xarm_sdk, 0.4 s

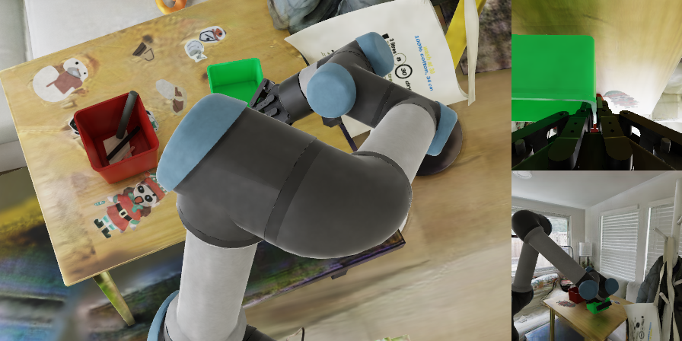R 479 -62 626, 8 75 -66, -100 6 -5, 3. Camera -111 68 1744, 40 -10 -91, -25 -97 0
arm.set_servo_cartesian([478.7, -62.3, 625.7, -175.3, 48.8, -90.1])
arm.set_gripper_position(33)

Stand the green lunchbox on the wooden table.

arm.set_servo_cartesian([483.0, -47.0, 620.0, -175.3, 48.8, -87.6])
arm.set_gripper_position(1)
